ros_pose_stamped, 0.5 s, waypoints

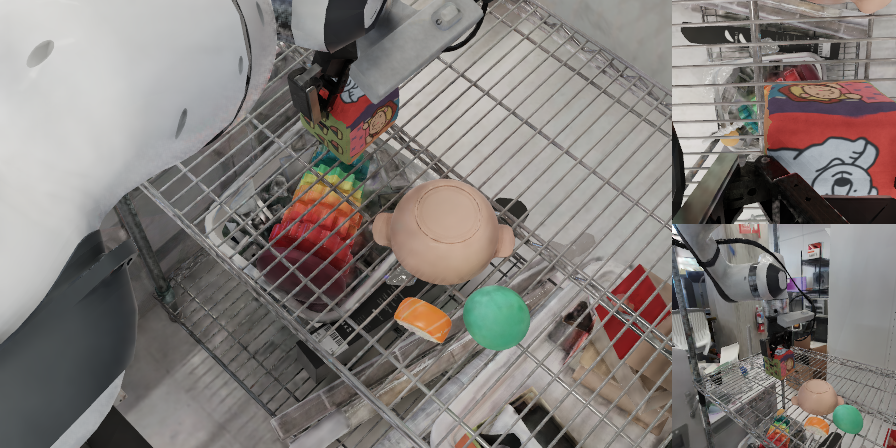R 728 130 88, 2 -1 -100, -100 2 -2, 70. Camera 338 -246 837, 32 33 -89, 71 -70 0
pose: {position: {x: 0.7281, y: 0.1299, z: 0.0876}, orientation: {x: -0.702, y: 0.712, z: -0.012, w: 0.002}}
gripper: {position: 0.0699}

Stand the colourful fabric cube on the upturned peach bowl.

pose: {position: {x: 0.7204, y: 0.0442, z: 0.1292}, orientation: {x: -0.454, y: 0.891, z: 0.000, w: -0.002}}
gripper: {position: 0.0289}
